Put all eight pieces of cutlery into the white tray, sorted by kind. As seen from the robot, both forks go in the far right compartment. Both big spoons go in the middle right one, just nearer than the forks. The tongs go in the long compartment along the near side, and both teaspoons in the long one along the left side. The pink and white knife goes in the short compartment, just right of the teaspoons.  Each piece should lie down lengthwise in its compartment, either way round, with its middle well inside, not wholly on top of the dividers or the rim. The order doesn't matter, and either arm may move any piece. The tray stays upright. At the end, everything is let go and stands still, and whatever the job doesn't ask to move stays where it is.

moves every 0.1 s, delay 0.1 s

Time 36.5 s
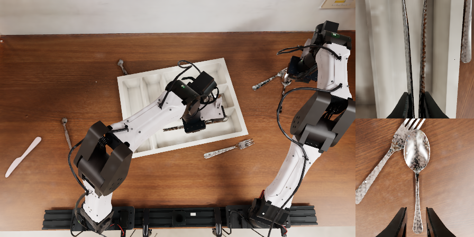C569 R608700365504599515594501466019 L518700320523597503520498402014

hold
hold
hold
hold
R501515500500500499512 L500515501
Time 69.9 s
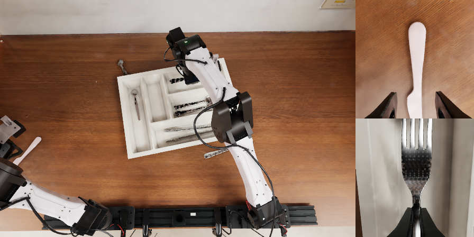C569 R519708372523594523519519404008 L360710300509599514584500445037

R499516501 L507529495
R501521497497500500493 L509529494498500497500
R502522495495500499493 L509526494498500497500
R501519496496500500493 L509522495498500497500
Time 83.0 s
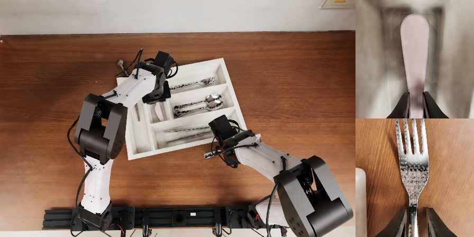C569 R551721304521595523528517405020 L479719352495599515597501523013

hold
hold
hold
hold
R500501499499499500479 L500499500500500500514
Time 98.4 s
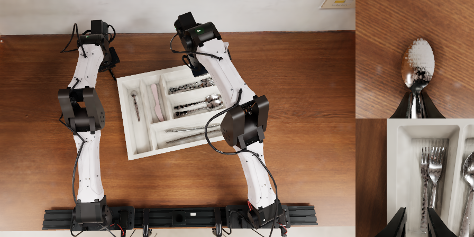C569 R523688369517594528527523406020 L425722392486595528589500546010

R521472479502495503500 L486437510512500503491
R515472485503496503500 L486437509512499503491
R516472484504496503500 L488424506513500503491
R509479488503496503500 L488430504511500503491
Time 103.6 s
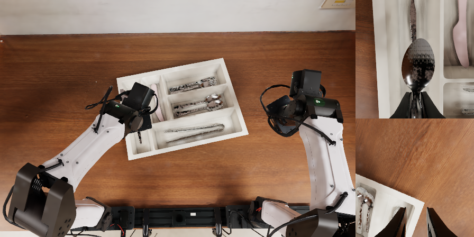C569 R576680318505595530548524416020 L465699322492595530598501521010

hold
hold
L500514503
L500529506
L499538506499499501491
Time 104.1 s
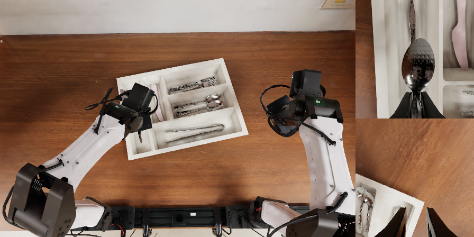C569 R576680318504595530548524416020 L465699323493594533598500522010

L497535502496499502491
L495532499495499502491
L496528500497500501491
L497528499496500501491
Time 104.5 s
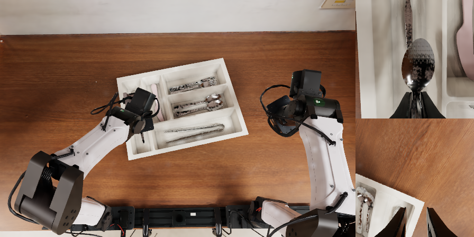C569 R576680318504595530548524416020 L466708324493594534598499522010

L497527496495500502491
L497523497496500502491
L497520498497500501491
L497519498497500501491
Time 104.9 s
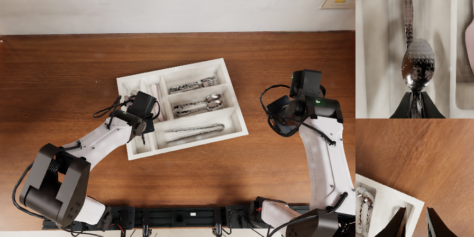C569 R576680318504595530548524416020 L465713324493594533597499522010

L497519498496500501491
L497519497496500501491
L497518497496500501491
L498515497497500501491
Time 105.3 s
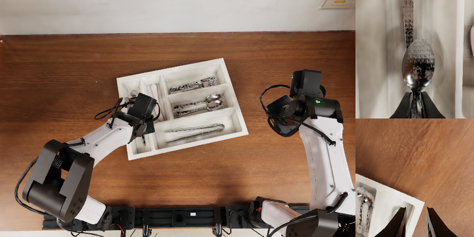C569 R576680318504595530548524416020 L465716325493594533597499523010

L498513497497500501491
L498511498497500501491
L498510498497501501491
L498510498497501501491
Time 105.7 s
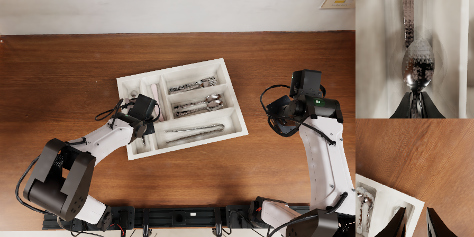C569 R576680318504595530548524416020 L465717324493594533597499523010

L498510498497500501491
L498508498497500501491
L499504499
hold
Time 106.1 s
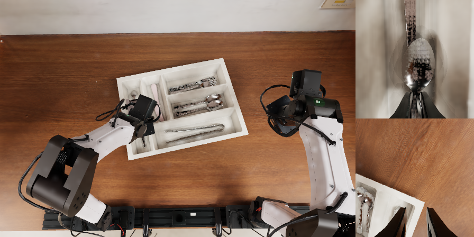C569 R576680318504595530548524416020 L465720324492595531597501522010

hold
hold
L500500500500500500514
L500500500500500500514
L500500500500500500511
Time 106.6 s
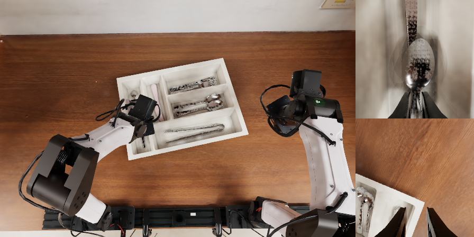C569 R576680318504595530548524416020 L465720324492595531597501522017

hold
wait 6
L503490507502500499500
L506479513505500498500
L506456515506500497500
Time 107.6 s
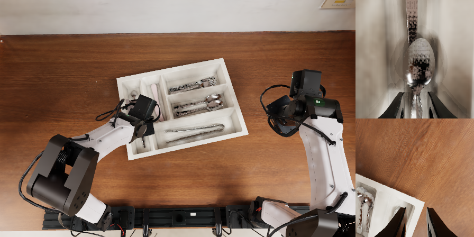C569 R576680318504595530548524416020 L465720324492595530597501522023

L507435517508500496500
L503418515509500496500
L499412513509500495500
L485419506507500496500
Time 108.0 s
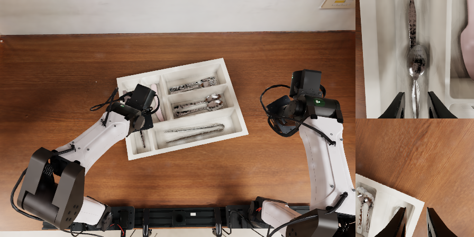C569 R576680318504595530548524416020 L465707325491595530597502522023

L475425502507501497500
L469445497505502497500
L468461495504503498500
L467474492502504499500
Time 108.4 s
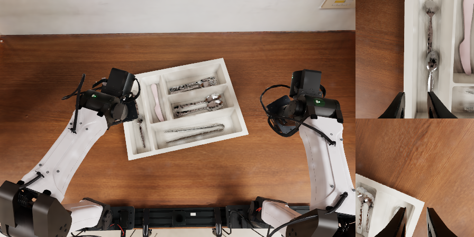C569 R576680318504595530548524416020 L454685324491594532597501526023

L478480494502504499500
L478483493502505498500
L474487491502504498500
L468489489501504498500
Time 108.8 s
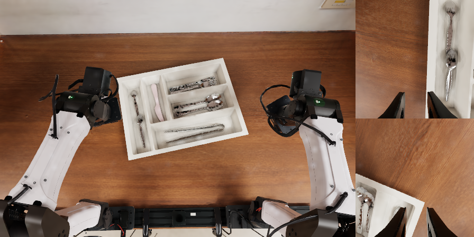C569 R576680318504595530548524416020 L443682322491595530597502526023

L476492489501505499500
L482497488499506499500
L485499488499505498500
L486499488500504498500
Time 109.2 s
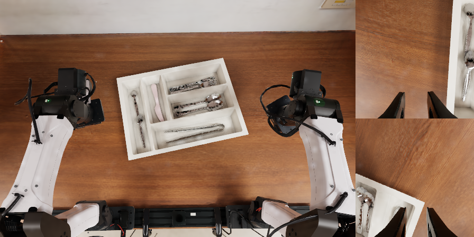C569 R576680318504595530548524416020 L432680319490595529597502526023

L489498490500504498500
L493497491501504498500
L495497493501504498500
L497497493501503498500
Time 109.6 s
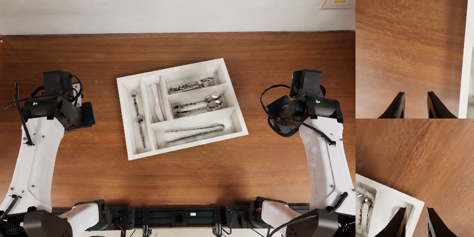C569 R576680318505595530548524416020 L426681317491596527597502525023

L497496494501503498500
L497497494501502498500
L497497494
L500496495
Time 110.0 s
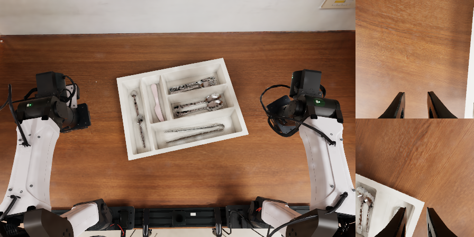C569 R576680318505595530548524416020 L423682316491596526597502524023

L502496496502502499500
L504496497502502499500
L504496496
L504496497
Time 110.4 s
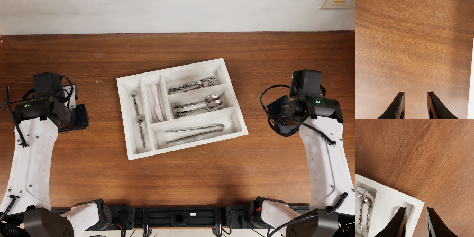C569 R576680318505595530548524416020 L423682316491596526597502523023

L504495497
L504496498
L503498498
L502500499
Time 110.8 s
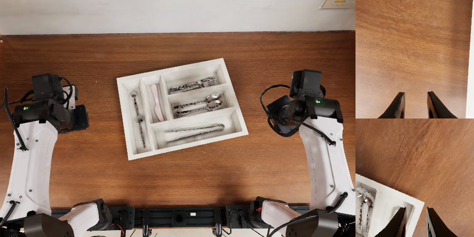C569 R576680318505595530548524416020 L423681315492596528597502523023

hold
hold
hold
hold
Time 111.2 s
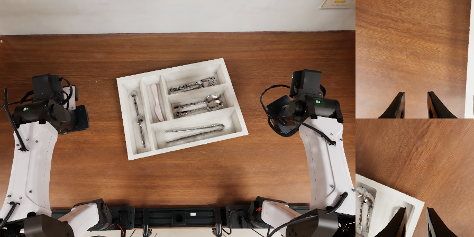C569 R576680318505595530548524416020 L424681315493596528597501523023

hold
hold
hold
hold
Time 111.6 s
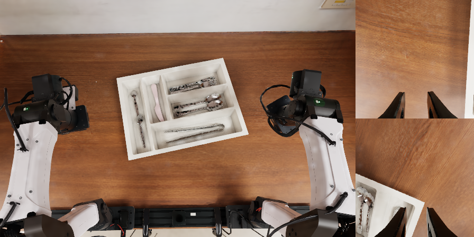C569 R576680318505595530548524416020 L424681315493596528597501522023

hold
hold
hold
hold
